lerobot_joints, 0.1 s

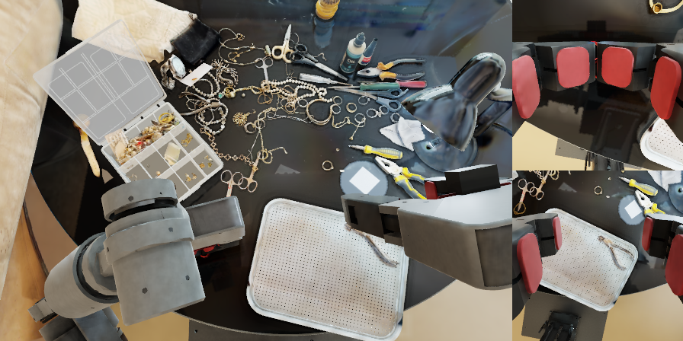R joints 58 90 -12 -96 -50 -74 -103, 363 -127 246, 30 6 -95, 17 -98 -1, 106. L joints -119 -107 146 -111 -22 139 -88, 324 183 -6, 0 -1 -100, 19 -98 1, 1. Camera 253 93 753, 30 -3 -95, -2 -100 3
{"right_j1.pos": 57.5, "right_j2.pos": 90.0, "right_j3.pos": -11.6, "right_j4.pos": -96.0, "right_j5.pos": -50.0, "right_j6.pos": -73.8, "right_j7.pos": -102.9, "right_grip.pos": 100, "left_j1.pos": -118.5, "left_j2.pos": -107.4, "left_j3.pos": 145.9, "left_j4.pos": -111.5, "left_j5.pos": -22.0, "left_j6.pos": 139.1, "left_j7.pos": -87.6, "left_grip.pos": 1}

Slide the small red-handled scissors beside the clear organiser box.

{"right_j1.pos": 57.5, "right_j2.pos": 90.0, "right_j3.pos": -11.6, "right_j4.pos": -96.0, "right_j5.pos": -50.0, "right_j6.pos": -73.8, "right_j7.pos": -102.9, "right_grip.pos": 100, "left_j1.pos": -119.8, "left_j2.pos": -108.1, "left_j3.pos": 145.4, "left_j4.pos": -111.7, "left_j5.pos": -23.3, "left_j6.pos": 140.5, "left_j7.pos": -88.1, "left_grip.pos": 0}
